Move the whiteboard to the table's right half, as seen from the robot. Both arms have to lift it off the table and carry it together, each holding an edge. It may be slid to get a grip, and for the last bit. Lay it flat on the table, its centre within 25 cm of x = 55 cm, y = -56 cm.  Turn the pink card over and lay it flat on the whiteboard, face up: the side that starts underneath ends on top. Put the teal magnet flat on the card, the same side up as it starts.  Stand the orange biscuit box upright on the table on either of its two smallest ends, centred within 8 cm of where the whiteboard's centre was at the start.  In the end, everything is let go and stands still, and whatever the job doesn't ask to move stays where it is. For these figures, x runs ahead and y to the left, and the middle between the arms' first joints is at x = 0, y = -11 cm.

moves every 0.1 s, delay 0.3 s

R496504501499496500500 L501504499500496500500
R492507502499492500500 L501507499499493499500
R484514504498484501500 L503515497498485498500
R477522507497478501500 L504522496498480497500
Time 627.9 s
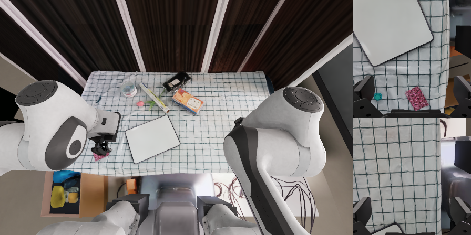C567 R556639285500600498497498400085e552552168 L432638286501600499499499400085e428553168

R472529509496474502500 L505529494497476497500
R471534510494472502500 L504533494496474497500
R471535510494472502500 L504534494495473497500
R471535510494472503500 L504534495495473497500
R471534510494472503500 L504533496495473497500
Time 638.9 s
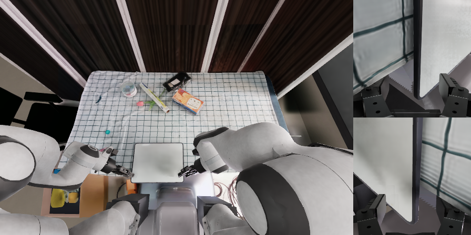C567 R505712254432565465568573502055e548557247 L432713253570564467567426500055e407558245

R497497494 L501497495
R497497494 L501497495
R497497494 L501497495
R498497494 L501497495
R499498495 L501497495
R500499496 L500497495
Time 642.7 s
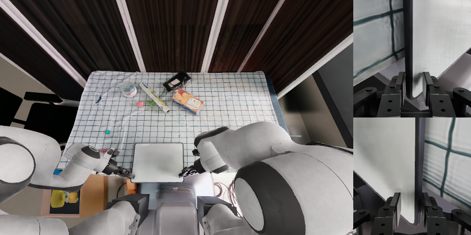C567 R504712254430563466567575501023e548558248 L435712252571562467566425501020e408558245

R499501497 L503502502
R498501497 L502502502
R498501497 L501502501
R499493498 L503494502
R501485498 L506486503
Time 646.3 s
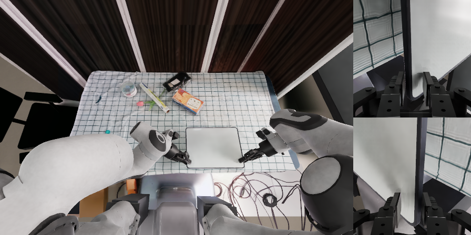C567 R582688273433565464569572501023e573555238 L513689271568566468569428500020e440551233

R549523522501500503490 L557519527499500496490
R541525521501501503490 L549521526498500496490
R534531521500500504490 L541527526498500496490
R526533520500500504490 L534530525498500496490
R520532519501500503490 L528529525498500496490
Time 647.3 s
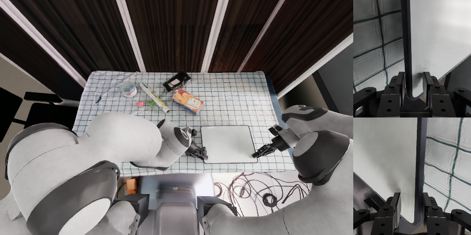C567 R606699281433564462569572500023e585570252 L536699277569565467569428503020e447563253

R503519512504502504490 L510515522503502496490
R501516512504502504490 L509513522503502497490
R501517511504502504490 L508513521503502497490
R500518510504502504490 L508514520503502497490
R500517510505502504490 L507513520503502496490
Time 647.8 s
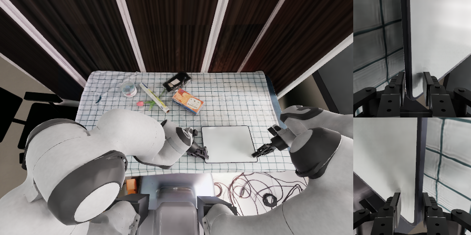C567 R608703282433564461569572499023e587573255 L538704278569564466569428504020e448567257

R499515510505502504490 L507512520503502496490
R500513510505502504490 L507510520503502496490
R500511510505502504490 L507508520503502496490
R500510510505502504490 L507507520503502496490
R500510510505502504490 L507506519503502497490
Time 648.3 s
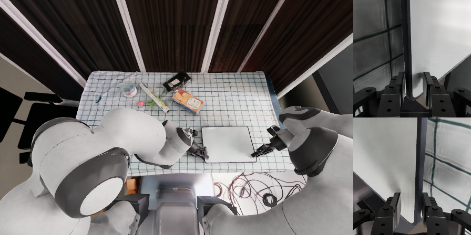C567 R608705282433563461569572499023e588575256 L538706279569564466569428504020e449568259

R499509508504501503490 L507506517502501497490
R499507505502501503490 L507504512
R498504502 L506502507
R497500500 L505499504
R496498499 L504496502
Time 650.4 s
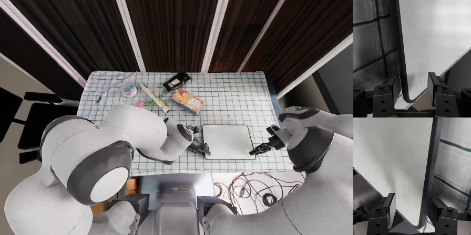C567 R607708285430562464566575501034e591578258 L540707284571563467566425500031e449571262

R525462496 L447470495504503504500
R517443496497500498500 L438452493507505505500
R513449494497499497500 L445454491506504505500
R497447496494503497500 L438450489508505507500
R483449497490507497500 L431453485510506509500
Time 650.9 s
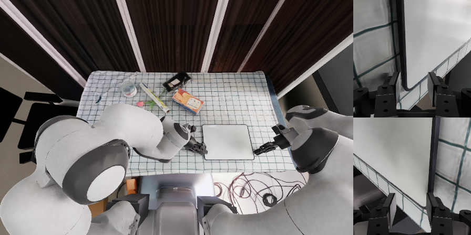C567 R612703287428561467564577501034e592578256 L535706286571563468566425498031e447569260

R483462494490507497508 L440466484507504508506
R474472497489509497508 L438474484507504508506
R466478499488511498507 L437482484506504508505
R459480501487513499500 L433487484507505509500
R467483499489511498500 L442490485505503507500
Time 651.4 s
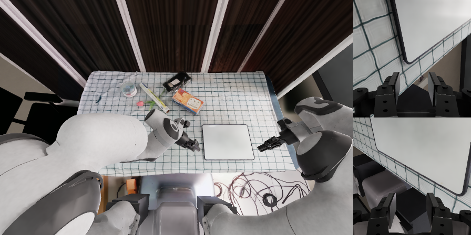C567 R609688289426558466563578494038e589572252 L522691287566569470568429484035e442556245

R466482500489511498505 L440492486506504507506
R464480501488512499505 L436495485507505507506
R460478502487513499500 L431496485508506507505
R467481500489511499500 L439497485506505506500
R466481500488511499505 L437496484506505507505
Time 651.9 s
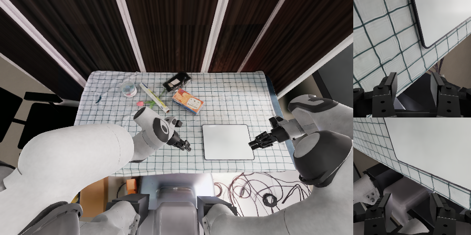C567 R595684292421552468560577478044e585568252 L508687287559576473571435474040e439551234

R464480501487511499505 L436496484507506507506
R460479502486512499500 L433496484508506507505
R467481500488510499500 L441496483507505506500
R466481500488510499500 L439496482506505507506
R464481501487511499500 L438496481507506507506
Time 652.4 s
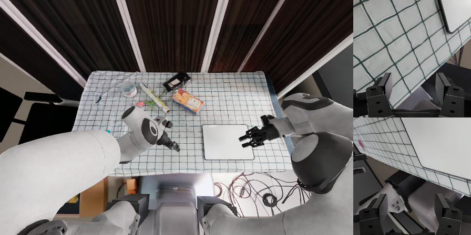C567 R580680295415545472553575460052e581566250 L493687287552582475572442462048e437548228

R460480502485512500500 L434496482507506508505
R468483499487509499500 L442497482506504507500
R466483500487509500509 L441497482506505507505
R464482501486510500509 L439498481507506507506
R460481503485511500508 L435498481507507508505
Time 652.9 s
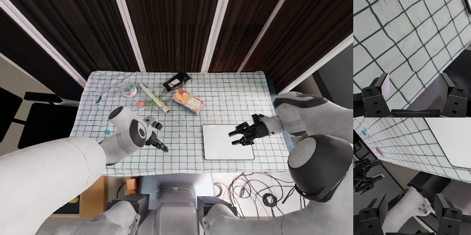C567 R566676299411538476545569444052e577563249 L477687287545587479572451451054e435547221

R468484500488509499500 L443498481506504507500
R467484500487508499504 L443498481506504507506
R466484501486509500500 L441499481507505508506
R462484503485510500500 L437499481508507509505
R469487501487508499500 L446499481506505507500
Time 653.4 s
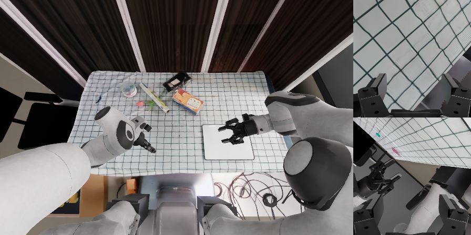C567 R551671302407531479536562430060e573561248 L461687287538591482570459441060e433545216

R467487501487507499505 L445499480506505507506
R465486502486508499505 L444499479506506508506
R461485504484509500505 L439500479507507509506
R469488501487507499500 L448500478505505507500
R468488501487507499505 L448499478505505507505
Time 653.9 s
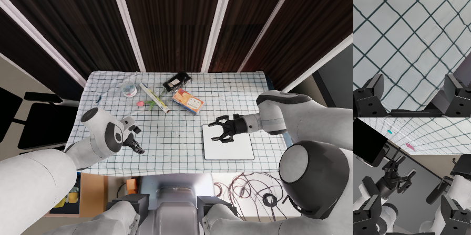C567 R537667305404523482527552419067e569559247 L446686288530594486566469432069e432545212

R467487503486507500500 L447499477505505508505
R463486504484508500500 L443500478506506509505
R470488501486506499500 L452500477505505507500
R468489501486506499500 L452501476505505507506
R466487502485506500500 L451502476504506507506
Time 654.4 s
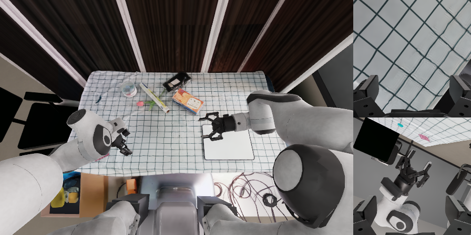C567 R522663308402515487518540410074e566558247 L429686288521597490561479424077e431545210

R462486504484507501500 L447503476505506508505
R470489501487505500500 L455503476504505506500
R469489501486505500509 L456507476503504506500
R468488503485505500509 L457511476502504506500
R463487505483506501508 L454515477502505506500
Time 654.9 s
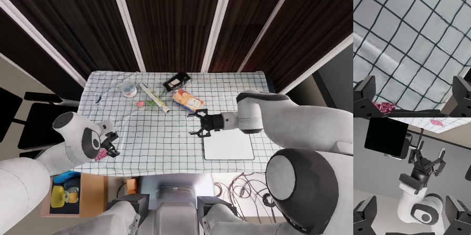C567 R508658312401507491510525404074e562558247 L413687288513599495555488417083e429545209

R470489502486504500500 L462516477501503504500
R475491500488503499500 L461523478500503504500
R481492499490503499500 L461528479500503503500
R484493501490504499500 L457533480500503504500
R490495499492503498500 L466528480
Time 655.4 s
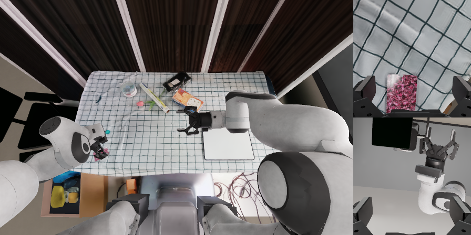C567 R493654315400500495505510401083e558558247 L399688287506600499550496413083e427545211

R495497497494502497500 L468532481499501502500
R500499496496501497500 L471533484
R503499496496501496500 L472534485499501501500
R504499496497501496500 L474531485
R504499495497501496500 L482530485
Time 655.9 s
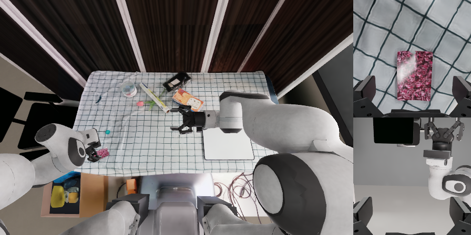C567 R487652316400497497503503400083e556558247 L386696285501600501546500411083e420546220

R504499495498501497500 L488527485
R503498495 L494523485
R503498497 L496519485
R502499498 L497516485
L497513485
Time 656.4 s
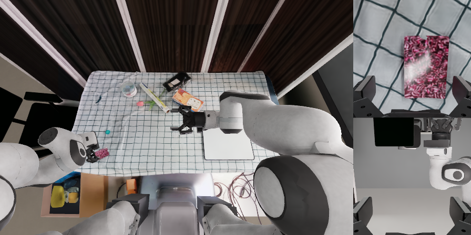C567 R487653315400499498502500400083e556557246 L380706285500600501545501411083e413550231

L497511485
R499502501 L497511485
R499502501 L497511485
R500502501 L498509485
R500502502 L498506484
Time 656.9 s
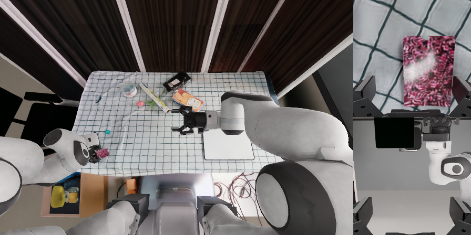C567 R488652314400500499501500400083e556556244 L379711285500600501544501410083e410553236

R500502502 L498504485
R500502502 L498502485
R500502502 L498501485
R500502502 L498501485
R500502502 L499501485
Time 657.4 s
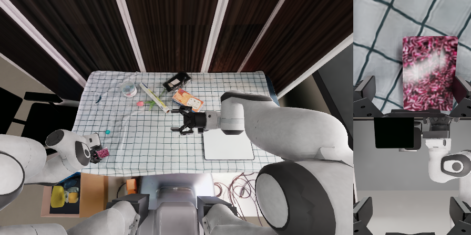C567 R488652314400500499501500400083e556556244 L379713285500600500544500410083e408554238

R500502502 L501501487
R500502502 L503500491
R500501502 L504498496
L503497500
L503497501
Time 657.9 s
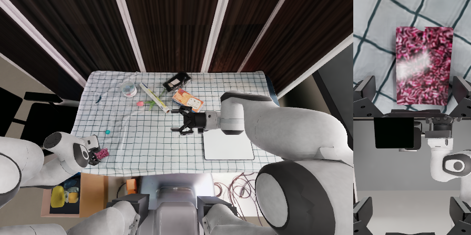C567 R488652314400500499501500400083e556556244 L378714282501600500546499411083e407554238

L502497501
L502497501
L501497500
L501497500
L500497500
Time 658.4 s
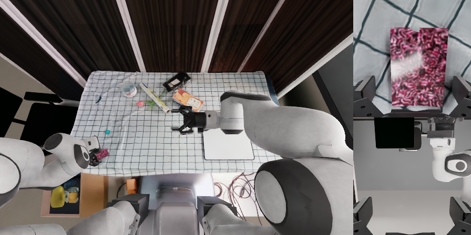C567 R488652315400500499501500400083e556556245 L379714281501600500545500411083e407554238

L500497500
L500497500
L501498500
hold
hold
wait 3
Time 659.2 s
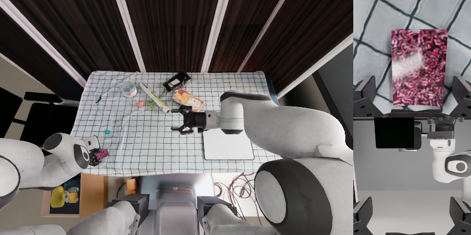C567 R488652315400500499501500400083e556556245 L379713282500600500545500411083e408554237

hold
hold
hold
hold
hold
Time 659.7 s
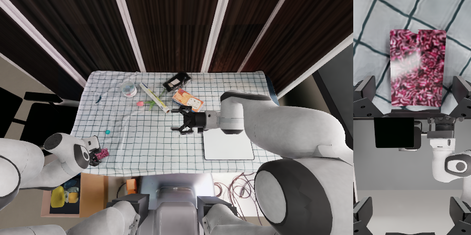C567 R488652315400500499501500400083e556556245 L379713281501600500546500411083e408554237

L499500501500501501460
L499500500500501501460
L499500501500501501460
L500499499500501500460
L501503497499501500460
L501505496499501500460
L501505497499501500460
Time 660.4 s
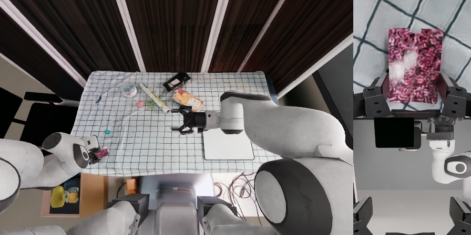C567 R488652315400500499501500400083e556556245 L379712282500600501546501411052e409553236

L501505498
L500505498
L500505498
L500505498
L500493498
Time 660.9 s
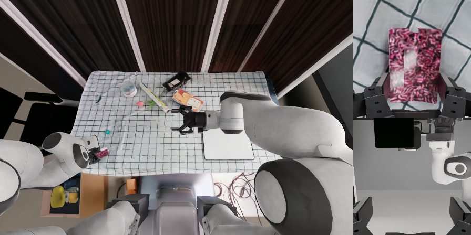C567 R488652315400500498502500400083e556556245 L379712282500600500545500411051e410552235

L500482498
L506463500500501497490
L512443503500502494490
L526432509502504487490
L537427514504506481490
L545431517506508477490
L550437519506509476490
L551447521506509475490
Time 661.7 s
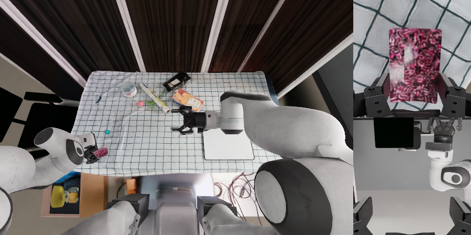C567 R488652315400500498502500400083e556556245 L383701281509600497544493411051e416548225

L552455522506508475490
L549464522506507476490
L546470522506507477490
L536477519506506481490
L536480520506505481490
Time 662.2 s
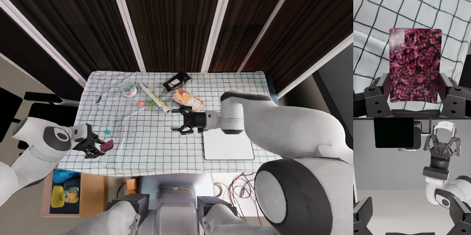C567 R488652315400500498502500400083e556556245 L403681286538592499533485407051e425545210

L538483522506505480490
L534487521506504482490
L536491523506505481490
L538493525506505480490
L534495524505504482490
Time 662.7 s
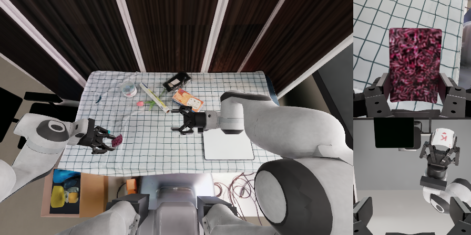C567 R488652315400500498502500400083e556556245 L419673291560580500523483404051e424545211

L535495525506504481490
L538494526506504480490
L534494524506503482490
L536494525507503481490
L539493526507503480490
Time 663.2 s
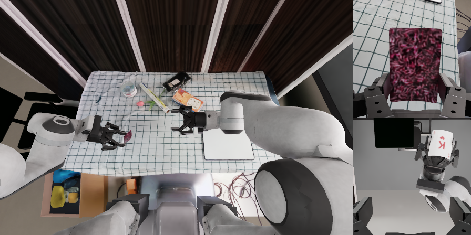C567 R488652315400500498502500400083e556556245 L433670295576565500515483403051e422546217

L535493525507503482490
L537494526507503481490
L540494527508502480490
L536494526508502482490
L538495526508501481490
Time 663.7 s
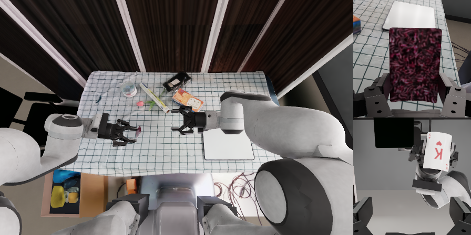C567 R488652315400500498502500400083e556556245 L447667300588547500508485401051e421548226

L540494527508501480490
L536494525508501482490
L538494525508501482490
L541494526508500481490
L535494525507499483490
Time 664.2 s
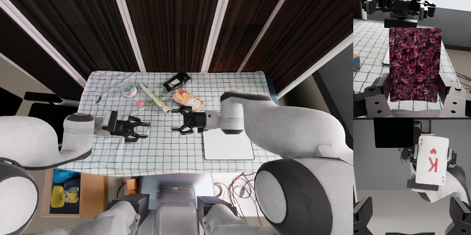C567 R488652315400500498502500400083e556556245 L461664305596526501503490401051e419551236

L535496522507499485490
L532497521506499488490
L528496519506499490490
L525496517505499492490
L522496515505498494490
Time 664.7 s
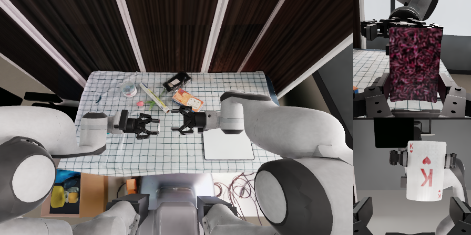C567 R488652315400500498502500400083e556556245 L475662310600508500501495400051e419556246

L518497514504498496490
L516497513504498497490
L514498513504498497490
L513499513504497498490
L513500513504497498490
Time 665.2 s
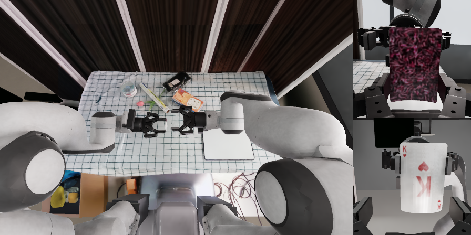C567 R488652315400500498502500400083e556556245 L483662311600502499500496400051e420558249

L513501513504497498490
L511501512504497499490
L508502512504497499490
L506502512504497499490
L504502512504497499490
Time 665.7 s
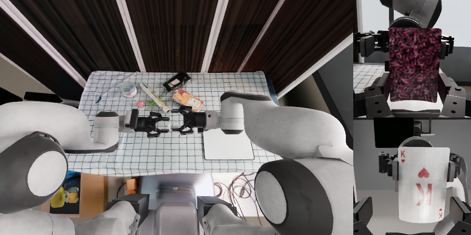C567 R488652315400500498502500400083e556556245 L487661312600501499499497400051e421558250

L503502512504497499490
L503502512504497499490
L503501510503498499490
L502501508
L501500505
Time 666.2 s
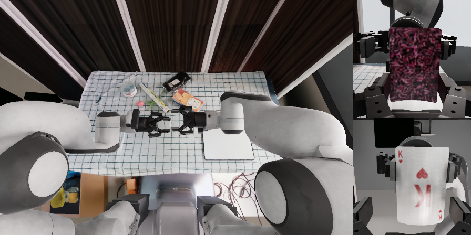C567 R488652315400500498502500400083e556556245 L488661312600501501501498400051e422558250

L499500503
L498499501
L498499500
L498499499
L499499498
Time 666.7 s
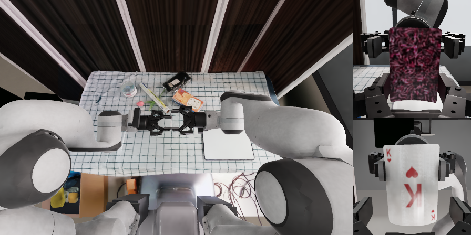C567 R488652315400500498502500400083e556556245 L489662315600500502502500400051e422559251

L500499498
L500499498
L500499498
L500499498
L500499498
R500500500500500500460 L500499498
R500500500500500500460 L500499498
R500500500500500500460 L500499498
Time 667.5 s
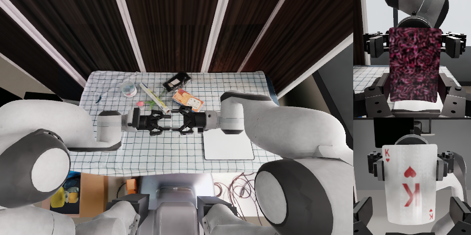C567 R488652315400500498502500400083e556556245 L488662315600500502502500400051e421559251

R500500500500500500460 L500499498
R500500500500500500460 L500499498
R500500500500500500460 L500499498
R500500500500500500460 L500499498
R500500500500500500460 L500499498
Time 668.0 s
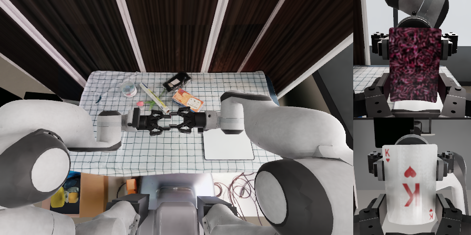C567 R488652315400500498502500400051e556556245 L488662315600500502502500400051e421559251

L500499498
L500499498
L500499498
L500499498
L500499498500500500521
L500499498500500500521
L500499498500500500521
L500499499500500500514
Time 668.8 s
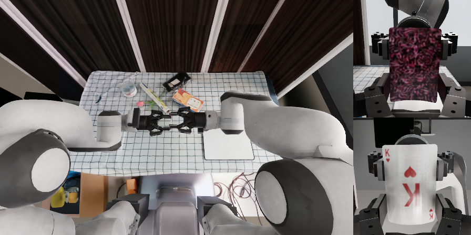C567 R488652315400500498502500400051e556556245 L488662315600500502502500400051e421559251

hold
L499498501
L499498502
hold
hold
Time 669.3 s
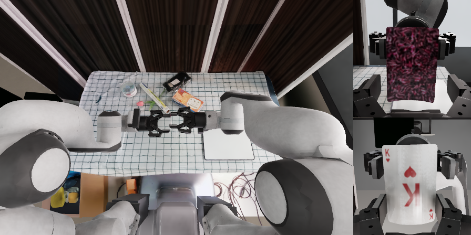C567 R488652315400500498502500400051e556556245 L488662314600500502502500400072e421559251

hold
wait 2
R515502500500500498490 L486502500
R530504499500500496490 L473502501
R529504499500500496490 L474501500
R532509499500501490490 L465504500500501505500
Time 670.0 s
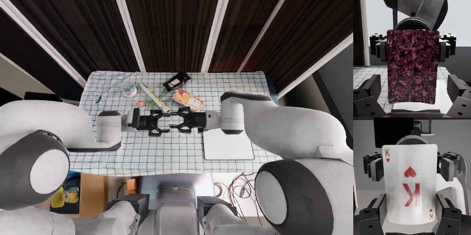C567 R488652315400500498502500400051e556556245 L488661315600500502502500400072e421559251

R529514496499500485490 L461507501500501510500
R523515494499500484490 L463506501500502511500
R524516492498500481490 L460509503499501516500
R527518490497500479490 L458511505499501520500
R523515491496500482490 L466510505499501519500
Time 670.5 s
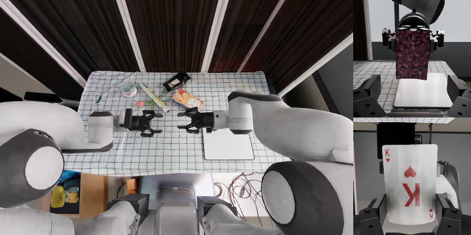C567 R498656315401510499501502400051e558555242 L477663314600504503503501400072e419558249

R525516490496501481490 L464510505499501520500
R526518490497501479490 L461512505499501522500
R521516490497501482490 L467512504499501518500
R523517490497501481490 L464513505499501520500
R525519489497501480490 L461514505499501521500
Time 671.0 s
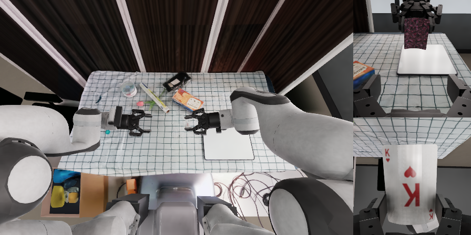C567 R508663314406534499502503400051e557552236 L463666315597525503503501400072e418555243

R521517490497501483490 L466513505499501518500
R523517489497501482490 L463512506499501519500
R525519488496501480490 L460513506499501521500
R521516490496502483490 L466512506499501519500
R522517490497502482490 L464511507500501520500
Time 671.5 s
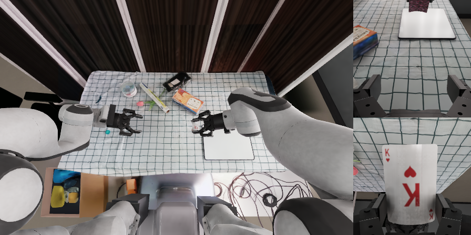C567 R518670313417556499503503400051e556549230 L449671315588547503503501400072e419552238

R525519489497502480490 L461513507500501521500
R521517489497502482490 L467511507499501518500
R522518489497502481490 L465511507499500519496
R524519488497502480490 L461513508499500521500
R520516489498502483490 L467511507499500519500
